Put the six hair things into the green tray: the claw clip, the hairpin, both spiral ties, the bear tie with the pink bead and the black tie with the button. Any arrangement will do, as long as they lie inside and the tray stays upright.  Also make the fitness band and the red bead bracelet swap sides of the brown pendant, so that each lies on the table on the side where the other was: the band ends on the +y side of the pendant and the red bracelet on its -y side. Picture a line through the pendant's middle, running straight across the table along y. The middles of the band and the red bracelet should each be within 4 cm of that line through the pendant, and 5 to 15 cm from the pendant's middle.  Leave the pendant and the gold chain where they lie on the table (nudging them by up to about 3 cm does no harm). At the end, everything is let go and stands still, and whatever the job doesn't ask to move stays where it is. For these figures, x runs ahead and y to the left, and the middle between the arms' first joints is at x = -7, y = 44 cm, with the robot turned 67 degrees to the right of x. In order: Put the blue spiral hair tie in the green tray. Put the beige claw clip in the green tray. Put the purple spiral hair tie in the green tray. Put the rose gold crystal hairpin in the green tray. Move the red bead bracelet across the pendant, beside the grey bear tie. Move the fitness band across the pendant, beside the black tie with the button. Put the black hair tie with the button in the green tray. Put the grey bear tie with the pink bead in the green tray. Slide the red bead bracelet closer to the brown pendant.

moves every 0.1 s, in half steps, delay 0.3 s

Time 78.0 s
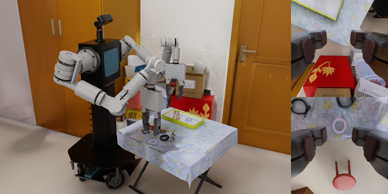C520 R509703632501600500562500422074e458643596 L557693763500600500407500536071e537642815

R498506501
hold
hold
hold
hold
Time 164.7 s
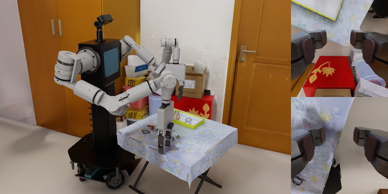C520 R528713602500600500453500412082e457637586 L557693764500600500407500537071e538641816

R532462554499490492500
R539474573499486492500
R547488581497484492500
R548496585497484492500
R546498585497484491500
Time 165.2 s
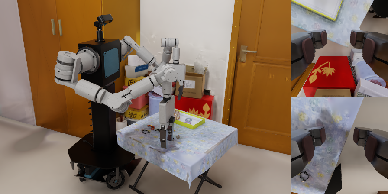C520 R532707610503600500457501410082e460634591 L557693764500600500407500537071e538641816

R546500585497484491500
R546500585497484492500
R544508586497484492500
R545514588499486492500
R530524559498490494500
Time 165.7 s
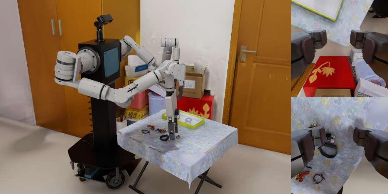C520 R545706633511599498471501404081e466632604 L557693764500600500407500537071e538641816

R515532535499494496500
R505518515e500498494
R499504503e502490489
R501500496
hold
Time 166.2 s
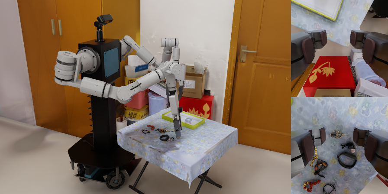C520 R553711649517599498481501402080e468633616 L557693764500600500407500537071e538641816

hold
hold
hold
hold
hold
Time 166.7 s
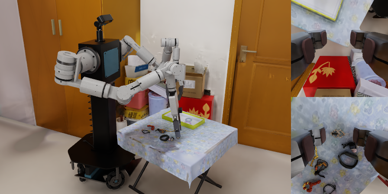C520 R553711649517599498481501402080e469632615 L557693764500600500407500537071e538641816

hold
hold
hold
hold
hold
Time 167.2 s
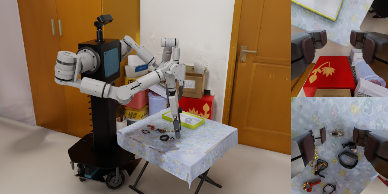C520 R553711649517599498481501402079e469632615 L557693764500600500407500537071e538641816

hold
hold
hold
hold
hold
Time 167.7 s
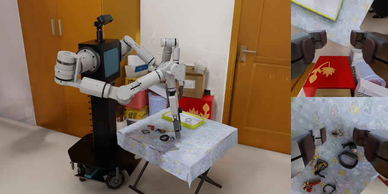C520 R553711649517599498481501402079e469632615 L557693764500600500407500537071e538641816

R502502499
R508504497500498500500
R509506497500496500500
R508506497
R504508499
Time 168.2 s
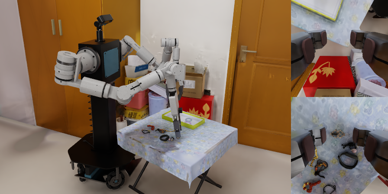C520 R554712649517599498481501402080e469632615 L557693764500600500407500537071e538641816

R502510499
R500510500
R500506500e502490489
R500506500e502488487
R500510494
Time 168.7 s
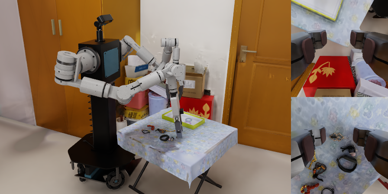C520 R556713648517598498482501402081e469631615 L557693764500600500407500537071e538641816

R501508497
R500506500
R500506500
R500506500
R500506500
